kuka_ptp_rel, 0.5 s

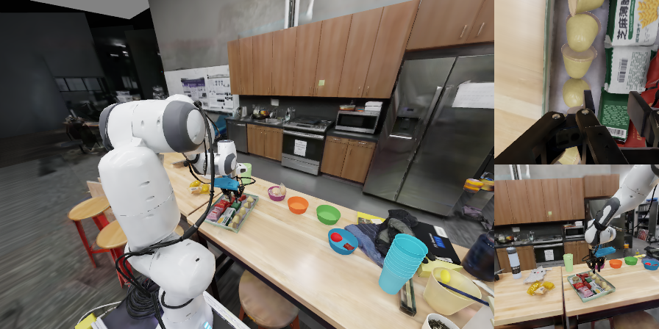R joints 6 -2 12 -141 -2 141 8, 458 145 118, 2 -2 -100, -19 98 -2, 36. Camera -127 -335 701, 75 49 -44, 52 -85 -5

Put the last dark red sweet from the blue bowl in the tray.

PTP_REL {A1 -3.52, A2 -1.19, A3 -4.99, A4 -0.21, A5 -0.12, A6 -0.94, A7 -13.10}
